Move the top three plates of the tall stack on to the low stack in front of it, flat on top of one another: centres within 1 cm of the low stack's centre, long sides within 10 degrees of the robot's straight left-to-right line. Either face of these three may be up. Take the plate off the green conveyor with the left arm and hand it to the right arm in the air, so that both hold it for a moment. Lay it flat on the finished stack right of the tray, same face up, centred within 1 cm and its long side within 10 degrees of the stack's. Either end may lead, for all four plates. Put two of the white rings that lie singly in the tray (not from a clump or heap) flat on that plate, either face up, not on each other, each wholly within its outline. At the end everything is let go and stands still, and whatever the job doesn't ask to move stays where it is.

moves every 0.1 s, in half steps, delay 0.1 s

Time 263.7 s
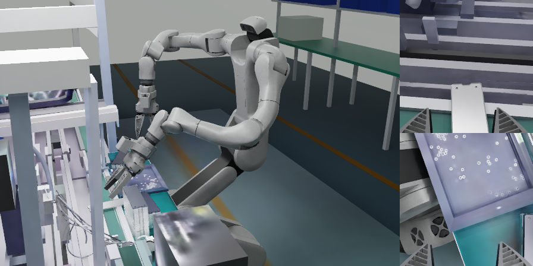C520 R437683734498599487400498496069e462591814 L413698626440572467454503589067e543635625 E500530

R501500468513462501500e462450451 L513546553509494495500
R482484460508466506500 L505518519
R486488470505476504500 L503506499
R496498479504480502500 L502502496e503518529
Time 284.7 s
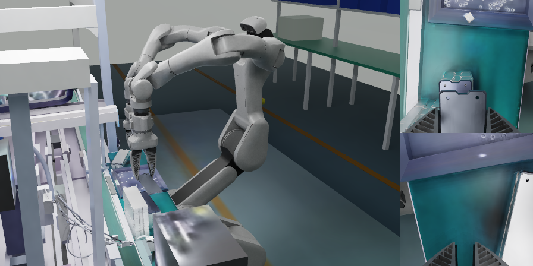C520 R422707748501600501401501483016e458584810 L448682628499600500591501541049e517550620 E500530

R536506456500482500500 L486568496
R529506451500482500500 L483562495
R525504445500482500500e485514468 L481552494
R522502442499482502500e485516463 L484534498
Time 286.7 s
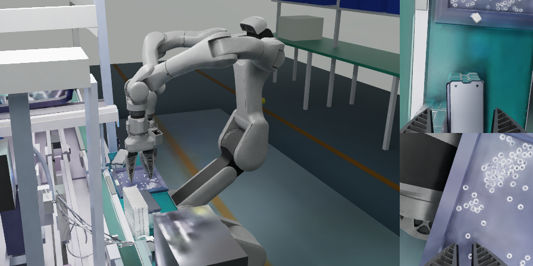C520 R442710703499600502423501436014e449590775 L445682627499600500591501541065e515551621 E500530

R506518490 L487486460499504502500e506504492
R506516492 L481496447500504500500
R503510493 L488502462
R500506494 L487504469
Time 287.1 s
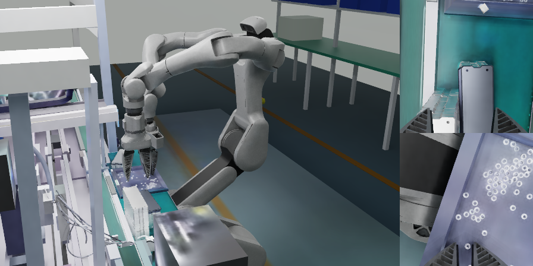C520 R443713702500600503423502436014e449592773 L442678620499600500592501539065e516550621 E500530

R500506494 L488504467500504500500
R500506494 L488504462
R502504494 L492504473
R500504494 L492504477
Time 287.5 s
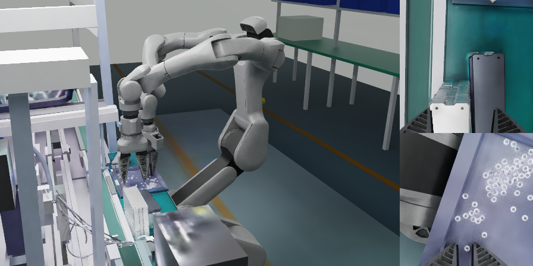C520 R443714702500600503423502436014e449592773 L440679614499600500592501538065e515552621 E500530

R500504494 L493504480500504500500
R502504494 L494504482
R502504494 L496504483e491496511
R502504496 L496504483e489496515
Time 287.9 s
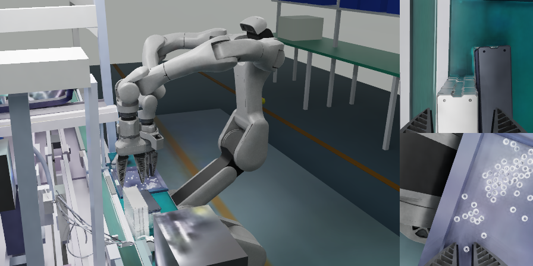C520 R443715702500600503423501436014e449592773 L441681610501600500593499537065e513554621 E500530

R502504496 L485494485
R502504494 L487496490
R502504494 L496500494
R502504496
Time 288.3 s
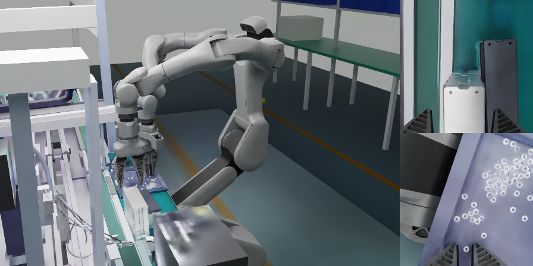C520 R443715702500600503423501436014e449592773 L438679608499600500593501536065e512554623 E500530

R502504496
R502504494
R502504494
R502504496
R502504496
R502504494
R502504494
R502504496
R502504496
R502504494
R502504494
R502504496 L500504500
R502504496 L500508500
R502504494 L500514500
R502504494 L500518500
R502504496497498501494 L498518499
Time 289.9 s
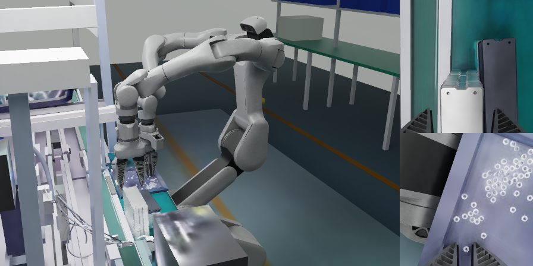C520 R443715701500600503423501436014e449592773 L439681608500600500593500536065e512555623 E500530

R502504496497498501494 L498516499
R503504497 L497512501
R504504500 L497508501e494496510
R503502499498500499495 L496504498e494494510
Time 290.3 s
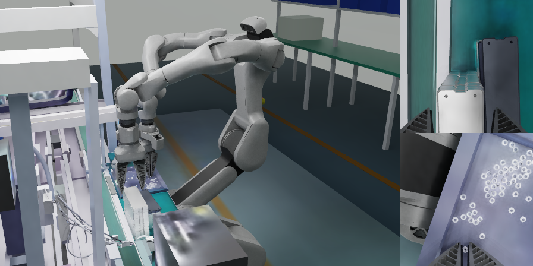C520 R443715701499600502424500435005e449593773 L440685608500600500593500537065e511556623 E500530

R503502499498500499495 L491496501
R503502497 L493496501
R503502497 L495498502
R503492499 L496498500499498502460
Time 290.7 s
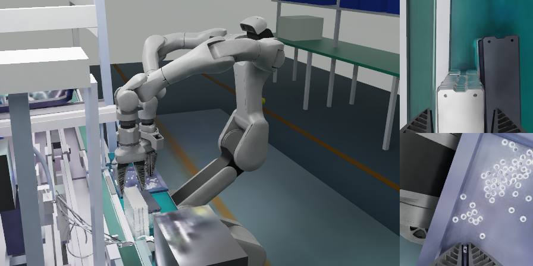C520 R443715701499600502424500435004e449592773 L439685607500600500593500536065e510556624 E500530

R503482499 L497498503499498502460
R496474505 L499498502500500500460
R489470511 L500500500500500500460
R488474512 L501500498500500500460
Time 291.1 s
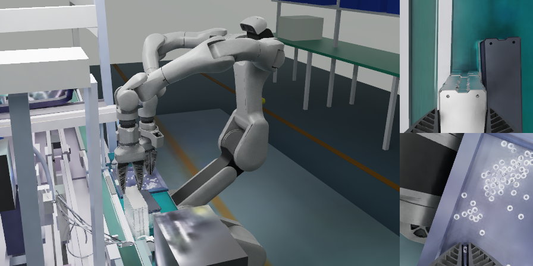C520 R442712702499600501424500435004e449591774 L439685608499600500593501537049e510556624 E500530

R495486507 L500494500
R501496503 L500490500
R504498502 L500484500
R506500502 L502484501e499484508
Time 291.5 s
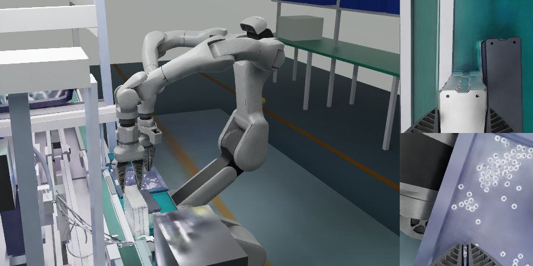C520 R441709703499600501424500436004e449589776 L438683607499600499593501536049e511555624 E500530

L502484501e498484510
L495480502
L495482502
L498492504
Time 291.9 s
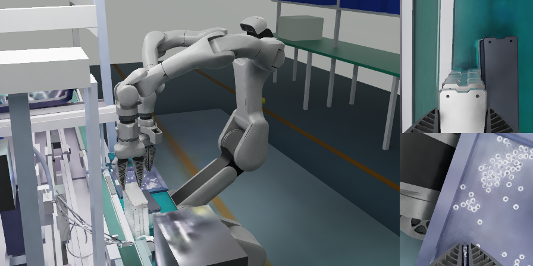C520 R441709703499600501424500435004e449588776 L439680607499600499593501537049e511552625 E500530

L500498504
L503500503
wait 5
R495498511500504500498
R490498524500508500498
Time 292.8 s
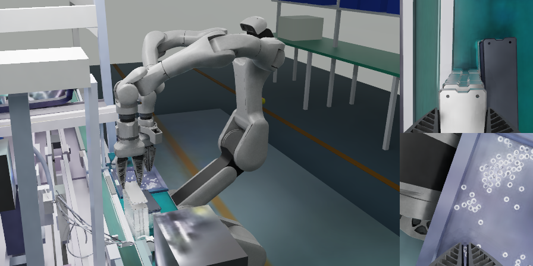C520 R441709703499600501424500435004e449588777 L439680607499600499593501537049e511552625 E500530

R481498546502514501498
R474498563502520501498
R471496570502524501498
R470496572500524500498
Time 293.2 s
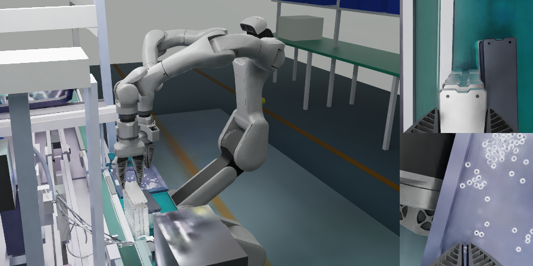C520 R439709712500600501418501443003e450588784 L439680607499600499593501537049e511552625 E500530

R470496572499522502498
R470496572501522503498
R473494571502524501498 L501500507e496490509
R473494571502524501498 L505500513e498486510
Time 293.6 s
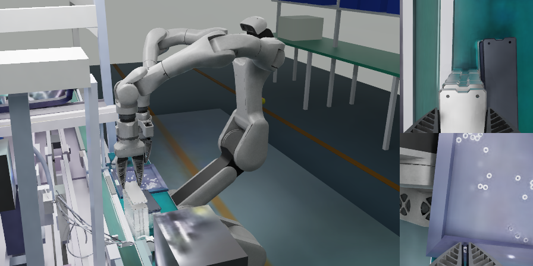C520 R434708725500600501410501456003e452587796 L439680607499600500593501537049e511551625 E500530

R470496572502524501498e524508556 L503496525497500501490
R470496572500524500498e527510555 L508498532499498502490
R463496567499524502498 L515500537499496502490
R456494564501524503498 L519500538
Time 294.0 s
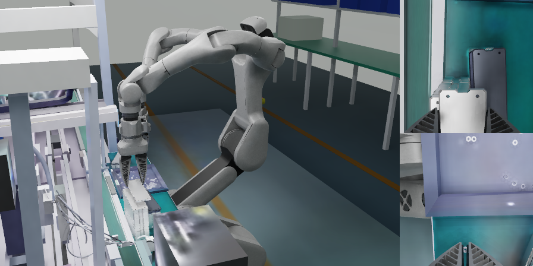C520 R429707739501600501404501470003e456588805 L441680613499600500593501537049e512548627 E500530

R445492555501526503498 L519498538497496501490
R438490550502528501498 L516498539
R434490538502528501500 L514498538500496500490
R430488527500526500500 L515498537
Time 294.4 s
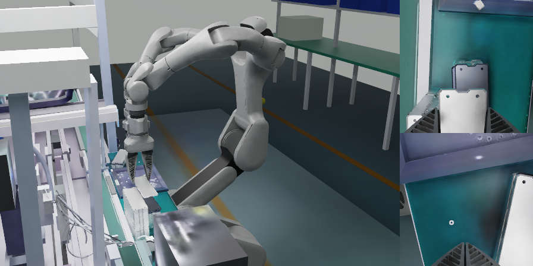C520 R419706749500600501401500487000e459588810 L446681622499600500592501540049e514545626 E500530

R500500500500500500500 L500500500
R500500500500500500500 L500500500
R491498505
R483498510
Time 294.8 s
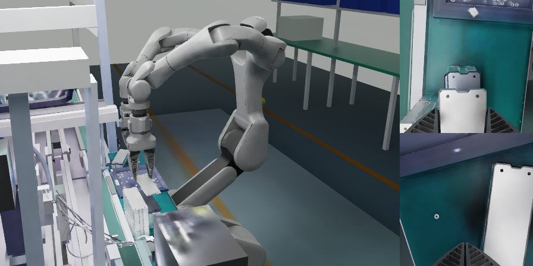C520 R414705751500600501400501494000e459588810 L448681625500600500592500540049e514544626 E500530

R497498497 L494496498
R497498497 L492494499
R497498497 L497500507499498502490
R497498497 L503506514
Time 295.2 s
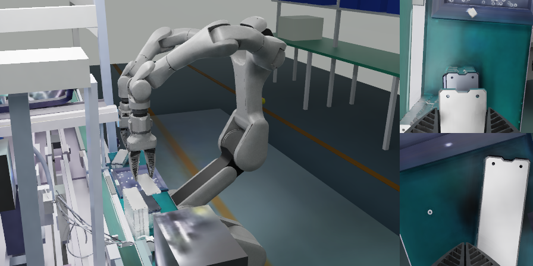C520 R414705751500600501400501494000e458588810 L447681625499600500591501541049e514544626 E500530

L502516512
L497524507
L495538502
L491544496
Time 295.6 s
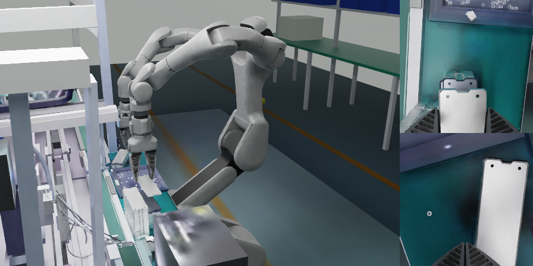C520 R413705751500600501400501494000e458588809 L447684627499600500591501541049e513545627 E500530

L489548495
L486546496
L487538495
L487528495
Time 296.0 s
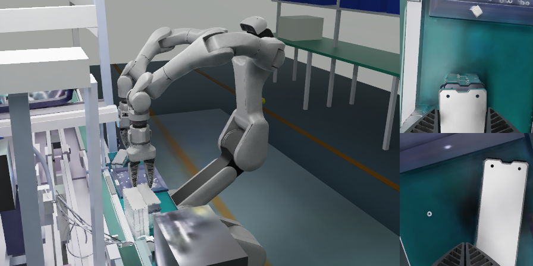C520 R413705751500600501400501494000e458588809 L446693626499600500591501542049e510551627 E500530

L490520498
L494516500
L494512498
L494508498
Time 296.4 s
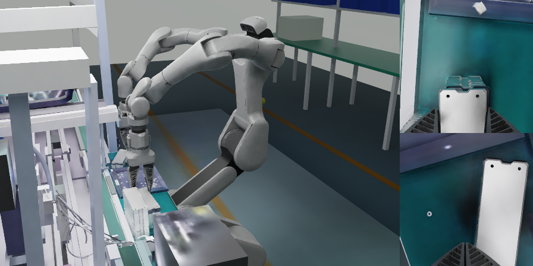C520 R413705751500600501400501494000e458588809 L445696626500600500591500542049e508554628 E500530

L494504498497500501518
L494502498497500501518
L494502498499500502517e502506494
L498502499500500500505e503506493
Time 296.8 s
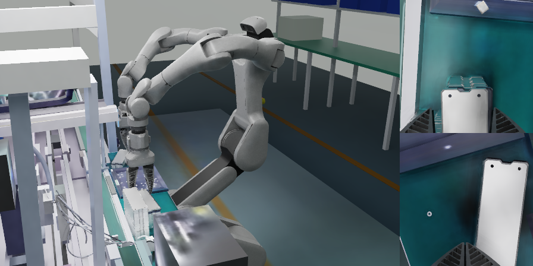C520 R413705751500600501400501494000e458588809 L444697626499600499591501542062e508555628 E500530

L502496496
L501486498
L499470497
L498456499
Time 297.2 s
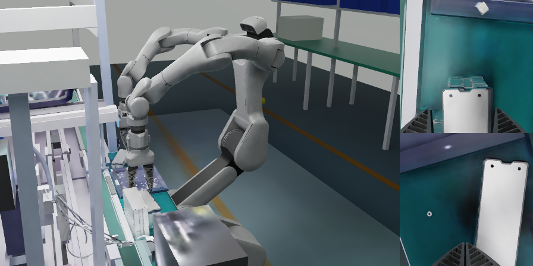C520 R413705751500600501400501494000e458588809 L444695626499600499591501542065e509554627 E500530

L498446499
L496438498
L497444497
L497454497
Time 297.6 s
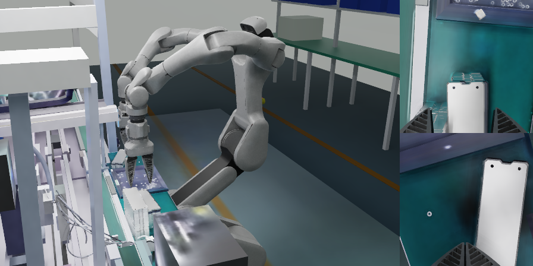C520 R413705751500600501400501494000e458588809 L444685626499600499591501542065e511548627 E500530

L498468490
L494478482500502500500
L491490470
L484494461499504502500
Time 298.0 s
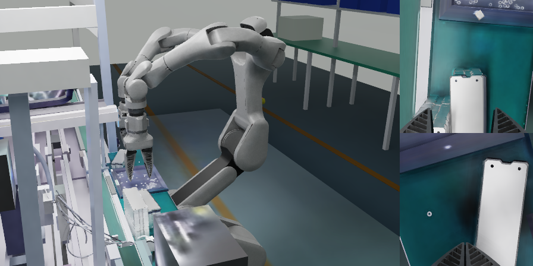C520 R413705751500600501400501494000e458588809 L444680624499600499591501541065e513545627 E500530

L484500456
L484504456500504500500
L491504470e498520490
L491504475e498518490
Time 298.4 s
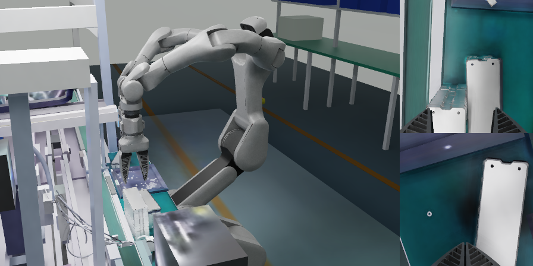C520 R413705751500600501400501494000e458588809 L441679616499600499592502539065e512548627 E500530

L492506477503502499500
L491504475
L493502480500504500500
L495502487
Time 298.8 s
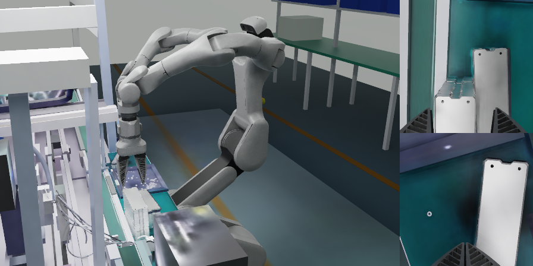C520 R413705751500600501400501494000e458588809 L439680611499600500593501538065e511551626 E500530

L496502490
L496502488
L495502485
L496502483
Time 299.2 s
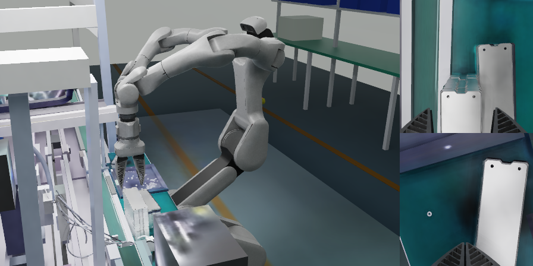C520 R413705751500600501400501494000e458588809 L438680609499600500593501537065e511552626 E500530

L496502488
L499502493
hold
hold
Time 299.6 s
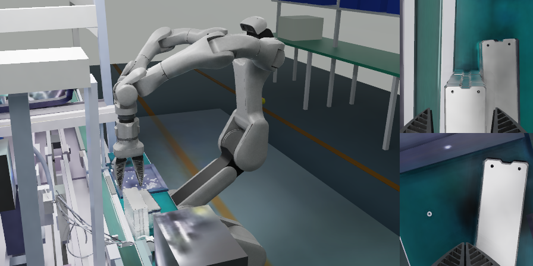C520 R413705751500600501400501494000e458588809 L438680608499600500593501537065e510553626 E500530

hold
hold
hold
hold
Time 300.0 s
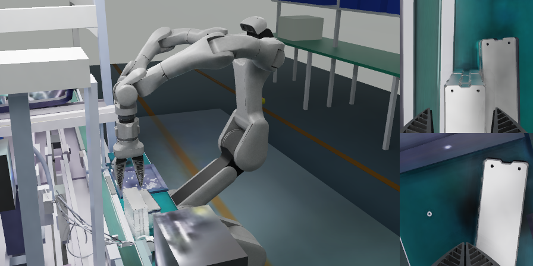C520 R413705751500600501400501494000e458588809 L438680607499600499593501537065e510553626 E500530

hold
R509504495500496500514
R517506490500490500514
R533512477500480500513
R544518468500474500500
R532514475500480500500
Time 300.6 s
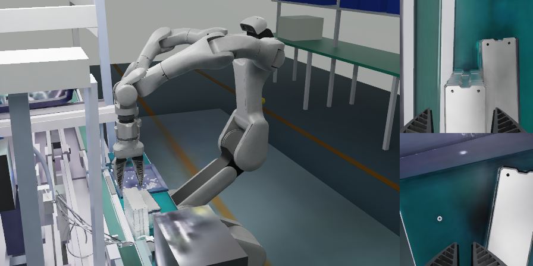C520 R418706748501600501401501486013e458588809 L438680607499600499593501537065e510553626 E500530

R526512478499484502500
R526514480499484502500
R527514481500484500500
R516518487500488500500
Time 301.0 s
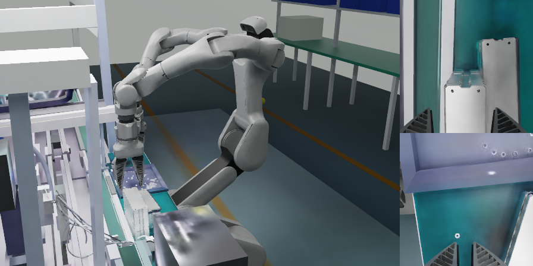C520 R423708744500600501403501476014e458589808 L438680607499600499593501537065e510553626 E500530

R509522493500492500500
R508522497
R504516500
R502514501
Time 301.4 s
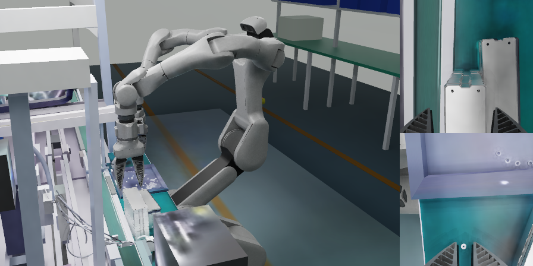C520 R426711742501600502404501472014e457590807 L438680607499600499593501537065e510553626 E500530

R500514500
R499516497
R499514497
R501512498
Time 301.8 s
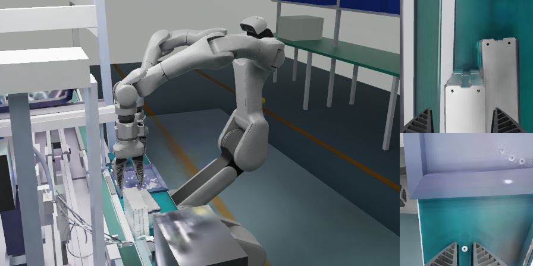C520 R426714742501600502404501472014e457591806 L438680607499600499593501537065e510553626 E500530

R501510498
R499506497
R499504497
hold
